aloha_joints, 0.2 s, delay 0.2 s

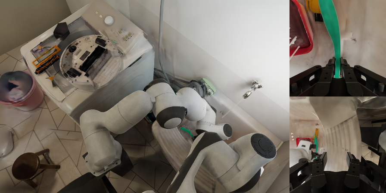R joints -1 -40 2 -154 1 113 44, 327 -206 494, -2 -1 -100, -100 -3 2, 42. L joints -16 54 -16 -102 34 134 -1, 487 -60 88, -13 27 -95, -98 14 17, 9. Camera 28 -81 1300, 30 35 -89, 76 -65 0
[-0.271, 0.934, -0.285, -1.775, 0.593, 2.335, -0.018, 0.10, -0.019, -0.698, 0.027, -2.682, 0.011, 1.965, 0.759, 0.49]

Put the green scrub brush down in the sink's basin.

[-0.300, 1.027, -0.247, -1.706, 0.631, 2.370, -0.039, 0.00, -0.019, -0.698, 0.027, -2.682, 0.011, 1.965, 0.759, 0.49]
